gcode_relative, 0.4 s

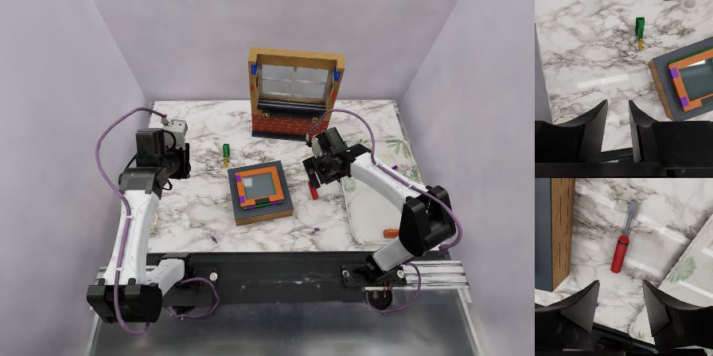R 303 -151 102, 38 20 -90, 45 -89 0, 60. L 287 290 234, 73 -11 -67, -15 -99 0, 29. Camera -167 47 949, 50 -1 -87, -2 -100 0

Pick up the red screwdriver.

T1 G91 G1 X9.4 Y2.9 Z-9.4 A-2.2 B5.7 C-4.4 S44.6
T2 G91 G1 X0.0 Y0.0 Z0.0 A0.0 B0.0 C0.0 S30.3
